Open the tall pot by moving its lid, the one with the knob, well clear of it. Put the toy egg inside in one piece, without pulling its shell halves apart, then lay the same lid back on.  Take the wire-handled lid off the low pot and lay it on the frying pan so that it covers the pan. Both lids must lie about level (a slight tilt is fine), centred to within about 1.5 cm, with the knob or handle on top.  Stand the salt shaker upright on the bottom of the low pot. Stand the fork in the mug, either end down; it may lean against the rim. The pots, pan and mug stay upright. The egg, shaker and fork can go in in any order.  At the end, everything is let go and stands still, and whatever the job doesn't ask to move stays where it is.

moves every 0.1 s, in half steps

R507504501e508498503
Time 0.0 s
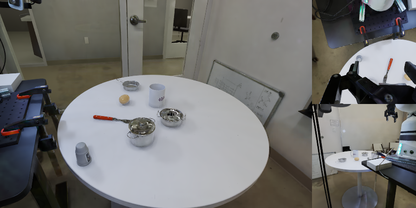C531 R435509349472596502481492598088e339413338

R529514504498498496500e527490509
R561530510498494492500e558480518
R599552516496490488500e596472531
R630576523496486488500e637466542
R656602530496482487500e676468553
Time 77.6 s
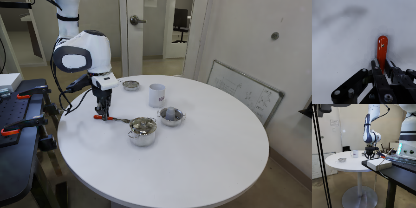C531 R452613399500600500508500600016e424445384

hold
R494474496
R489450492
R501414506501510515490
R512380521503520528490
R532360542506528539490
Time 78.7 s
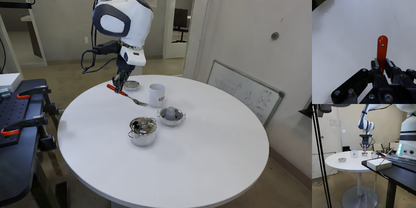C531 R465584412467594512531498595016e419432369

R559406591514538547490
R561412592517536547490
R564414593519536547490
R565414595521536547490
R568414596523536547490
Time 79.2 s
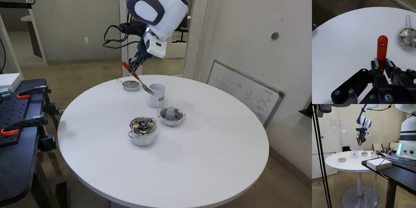C531 R478567427449580533551497586016e426438366

R568410596523536547490
R563416591525534546490
R560422589527534545490
R555438584528532544490
R551448580528532544490
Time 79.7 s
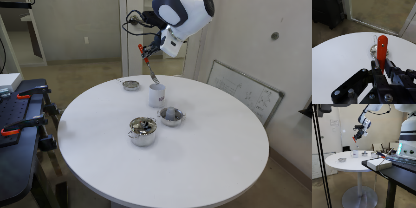C531 R489554440443561556568496574016e434448363

R541484569523524538490
R534516559517518530490
R520538541511510522490
R508548530504504518490
R503550519502500513490
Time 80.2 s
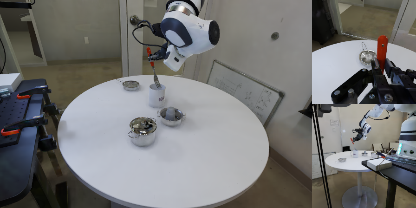C531 R497561446444546569577497564016e441464362

R502546513501500511490
R502546508500498509490
R501548506499498507490
R499548503498496505490
R498546501498494505490
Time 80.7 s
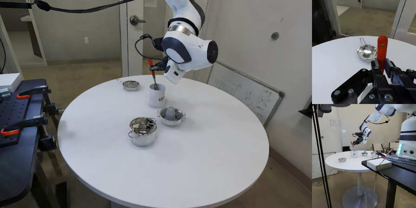C531 R498571447444544571578498563016e444474362

R497538499497494504490
R494524501497494504490
R492516502497492504490
R491510500495492503490
R489510501495492503490
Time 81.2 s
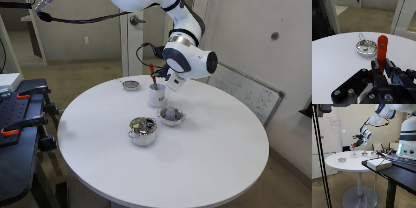C531 R500579446445543572579498562016e445481362

R487510502495492503490
R487510502496492504490
R487512502496492504490
R486510503496492504490
R485504501496490504490
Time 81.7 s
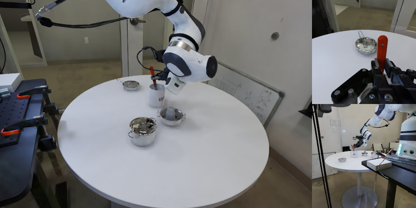C531 R501582445445543572579498561016e445484362

R483498502495490503490
R484494504495490503490
R484496504495492503490
R482494504495492503490
R482494504495492503490
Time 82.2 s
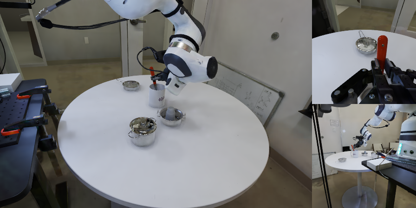C531 R500582445444543571578498562016e445485363

R484496504495492503490
R488496504495494503490
R494496501
R499496498
R501496497
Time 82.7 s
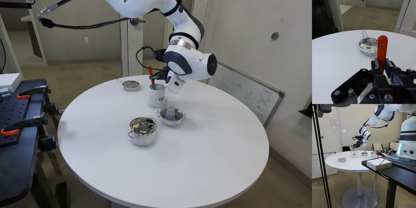C531 R498582446442544568576499565016e445485365

R503496496
hold
hold
hold
hold
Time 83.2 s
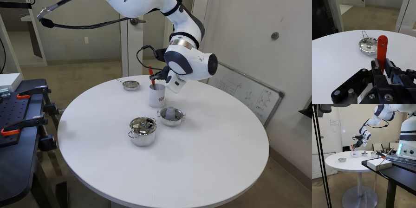C531 R499582446442544568576501565016e445485364

R500496500502500499526
R500494500502500499526
R500492500502500499526
R500490500502500499524
R498492501502500499514
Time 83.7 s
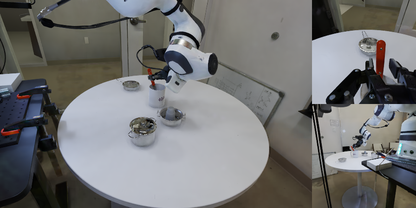C531 R499581446442544568576500565039e445485364

R498492501500500500505
R512480483
R525466465
R542434446500502500540
R556410432500502500540
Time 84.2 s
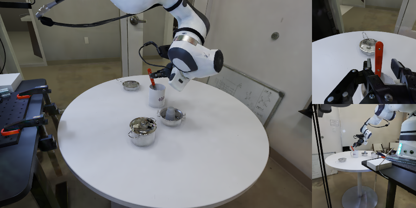C531 R502575441441543569576500565049e445483362

R548408443500502500540
R535416458500500500534
R517450480499498498525
R504480498497498499515
R496500506497498499506
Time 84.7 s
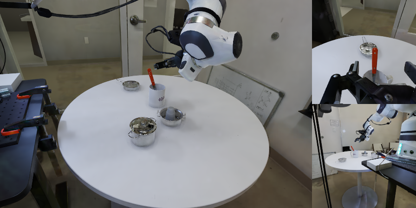C531 R509562434442543569576500564088e445479358

R495508507
R496508506
R497508504
R497508504
R499508503
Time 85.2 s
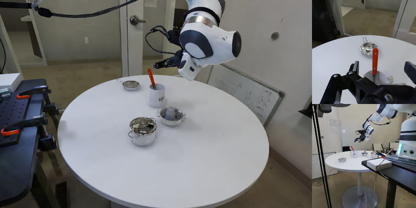C531 R508562435441544568576500565088e445479359

R501506502
R500506500
R502504499
hold
hold
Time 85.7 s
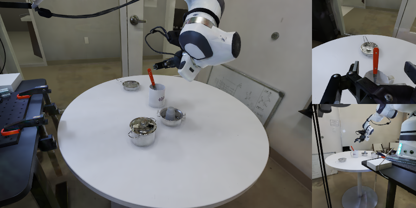C531 R508563434441544568576501565088e445479359

hold
hold
hold
hold
hold
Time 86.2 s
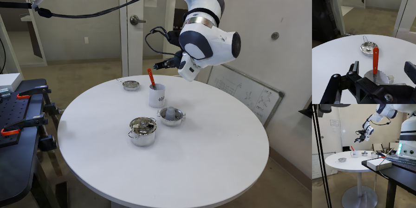C531 R508563434441544568576501565088e445479359

hold
hold
hold
hold
hold
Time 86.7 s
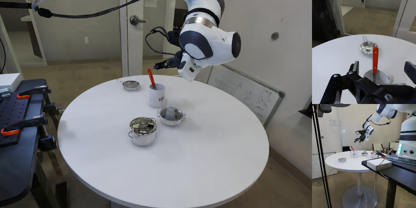C531 R508563434442544568576500565088e445479359

done
